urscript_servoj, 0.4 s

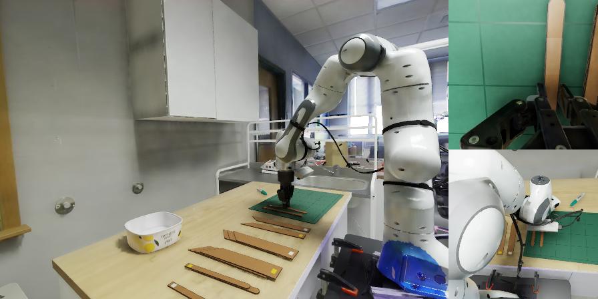R joints 2 3 -23 -147 1 151 -18, 420 -160 21, 0 0 -100, 7 100 0, 16. Camera 49 797 362, 60 -80 -7, -80 -60 -4
servoj([0.0418, 0.0553, -0.4045, -2.5730, 0.0216, 2.6320, -0.3180])
rq_move(206)

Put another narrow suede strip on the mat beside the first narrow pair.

servoj([0.0407, 0.0501, -0.4048, -2.5733, 0.0266, 2.6202, -0.3238])
rq_move(136)
